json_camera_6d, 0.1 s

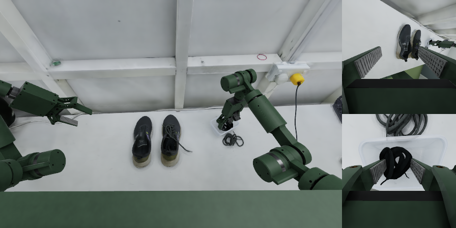R 292 60 884, 0 58 81, -89 37 -26, 56. L -348 18 654, 57 37 74, 79 -50 -36, 84. Base. Head 0 55. Camera 787, 0 -58 -82
{"right": {"position": [0.292, 0.060, 0.884], "rotation": [0.450, 0.726, -0.520, -0.893, 0.368, -0.260], "gripper": 0.056}, "left": {"position": [-0.348, 0.018, 0.654], "rotation": [-0.231, -0.787, 0.572, 0.789, -0.495, -0.363], "gripper": 0.084}, "base": [0.000, 0.000, 0.000], "head": [0.000, 0.960]}

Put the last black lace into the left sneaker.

{"right": {"position": [0.293, 0.041, 0.857], "rotation": [0.449, 0.728, -0.518, -0.893, 0.370, -0.256], "gripper": 0.050}, "left": {"position": [-0.348, 0.018, 0.654], "rotation": [-0.231, -0.787, 0.572, 0.789, -0.495, -0.364], "gripper": 0.085}, "base": [0.000, 0.000, 0.001], "head": [0.000, 0.959]}
